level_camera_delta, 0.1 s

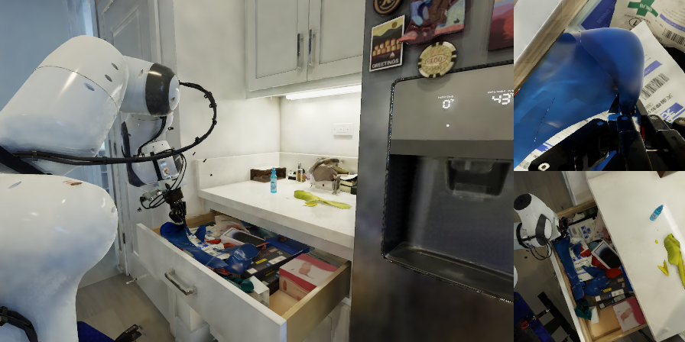R -299 374 957, 22 97 8, 2 -8 100, 9. Camera 293, 0 16 99, 100 0 0

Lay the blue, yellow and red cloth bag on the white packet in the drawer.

R496518514502500501491
